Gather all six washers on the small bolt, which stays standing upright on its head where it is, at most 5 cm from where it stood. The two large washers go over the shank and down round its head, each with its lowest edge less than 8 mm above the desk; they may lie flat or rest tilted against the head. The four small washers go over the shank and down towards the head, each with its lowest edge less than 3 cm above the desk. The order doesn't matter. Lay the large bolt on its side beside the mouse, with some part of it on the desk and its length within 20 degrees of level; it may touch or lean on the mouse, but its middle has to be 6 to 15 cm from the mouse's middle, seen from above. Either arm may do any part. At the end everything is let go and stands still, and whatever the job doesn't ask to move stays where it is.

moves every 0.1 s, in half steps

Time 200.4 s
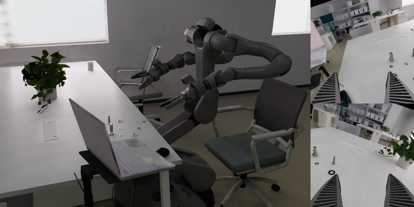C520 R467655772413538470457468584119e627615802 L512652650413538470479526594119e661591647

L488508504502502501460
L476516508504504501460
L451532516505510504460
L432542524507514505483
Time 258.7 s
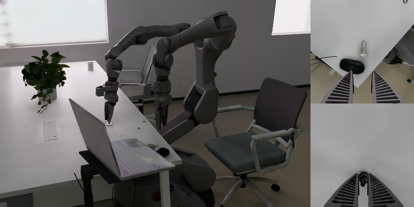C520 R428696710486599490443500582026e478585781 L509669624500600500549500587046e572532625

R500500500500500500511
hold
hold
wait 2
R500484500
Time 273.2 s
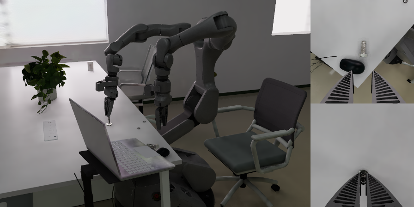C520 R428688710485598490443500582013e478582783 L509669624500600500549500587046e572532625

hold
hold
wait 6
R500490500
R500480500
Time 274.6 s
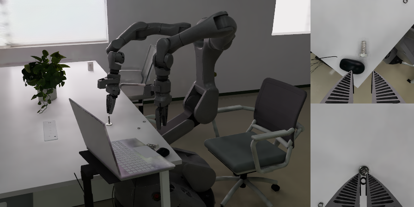C520 R432685711485598490442500582013e477579787 L509669624500600500549500587046e572532625

R507502509
R501506504
R499504502
R499504502
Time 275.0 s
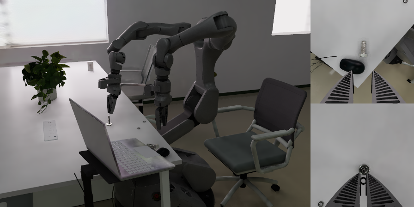C520 R432685712485598490443500582013e477579789 L509669624500600500549500587046e572532625

R499504504
R499504504
R499502504
R497502503
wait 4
R489500494
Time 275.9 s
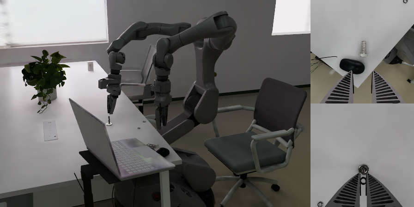C520 R432686712485598490443500582013e477580788 L509669624500600500549500587046e572532625

R481500489
R483502487
R488504487
R495506490
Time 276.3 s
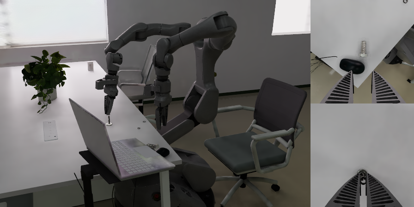C520 R428686710485598490443500582013e477581784 L509669624500600500549500587046e572532625

R500506494
R504504495
R503500497
R503498497
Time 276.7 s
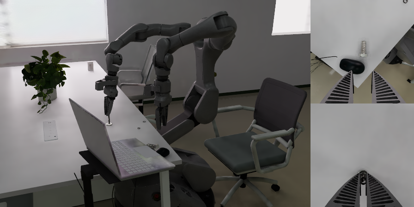C520 R428687710485598490443500582013e478582783 L509669624500600500549500587046e572532625

R501498496
R501498496
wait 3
R503500499
hold
R503502499
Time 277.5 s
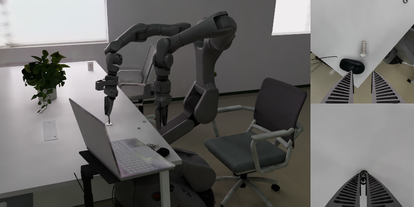C520 R428687709485598490443500582013e478582783 L509669624500600500549500587046e572532625

R500502500
R500504500
R498504499
R498504499
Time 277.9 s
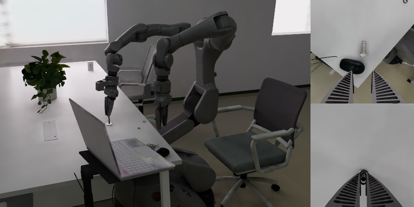C520 R429688710486598490443500582013e478582783 L509669624500600500549500587046e572532625

R496502499
R498504499
R498506499
R500500500
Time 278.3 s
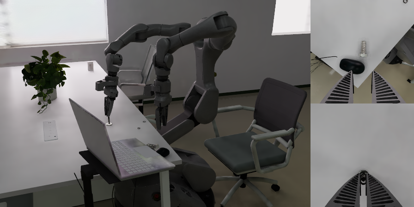C520 R428688709485598490443500582013e478582783 L509669624500600500549500587046e572532625

R500500500
R500498500
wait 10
R500498500
R500494500
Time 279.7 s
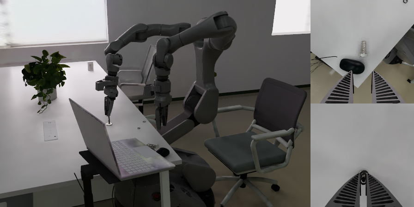C520 R428687709485598490443500582013e478582783 L509669624500600500549500587046e572532625

R500496500
hold
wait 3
R501502503
hold
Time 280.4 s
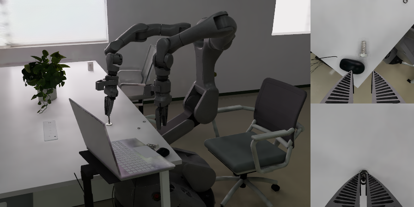C520 R429687709486598490443500582013e478582783 L509669624500600500549500587046e572532625

R499502502
R498504499
R498504499
R498506499
R500506500
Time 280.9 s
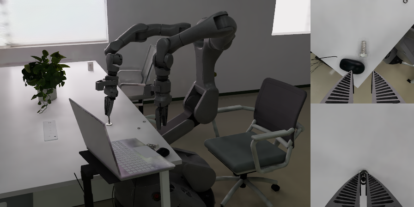C520 R428687709486598490443500582013e478582783 L509669624500600500549500587046e572532625

R500506500
R500506500
R499508502
R499508502
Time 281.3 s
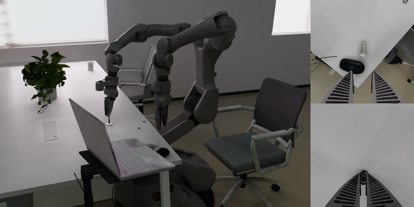C520 R428688709485598490443500582013e478582783 L509669624500600500549500587046e572532625

R500510500
R498512499
R497514501
R497514501
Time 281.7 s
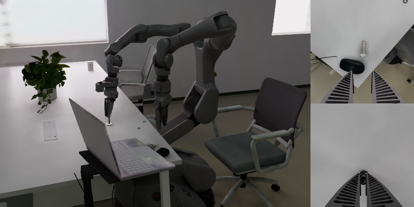C520 R428690710486598490443500582013e478583783 L509669624500600500549500587046e572532625

R500514500
R500514500
R500512500
R500512500
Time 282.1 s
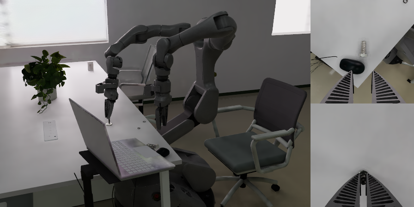C520 R428692710486598490443500582013e478584783 L509669624500600500549500587046e572532625

R498512499
R498514499
R500514500
R500514500
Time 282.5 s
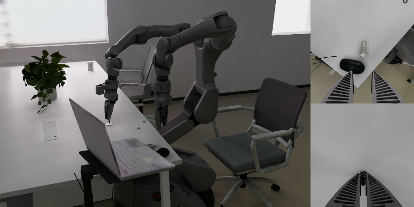C520 R428694710486598490443500582013e478585782 L509669624500600500549500587046e572532625

R500514500
R500510500
R500508500
R498506499
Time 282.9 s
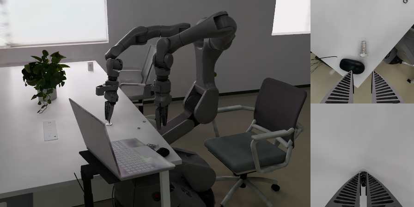C520 R428695710486598490443500582013e478586782 L509669624500600500549500587046e572532625

R498506499
hold
hold
hold
hold
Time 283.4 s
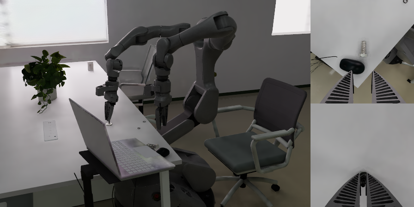C520 R428696710485598490443500582013e478586782 L509669624500600500549500587046e572532625

hold
hold
hold
R500500500500500500520
R500500500500500500520
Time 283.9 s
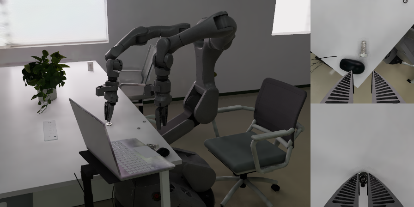C520 R428696710485598490443500582025e478586782 L509669624500600500549500587046e572532625

R500500500500500500513
hold
hold
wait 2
R500482500
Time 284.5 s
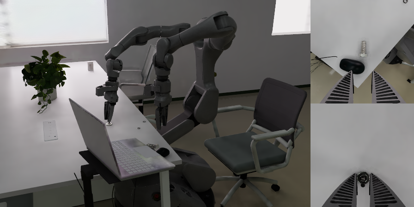C520 R428696710485598490443500582031e478586782 L509669624500600500549500587046e572532625

R500466500
R503446499
R503434497
R528452489501498498500
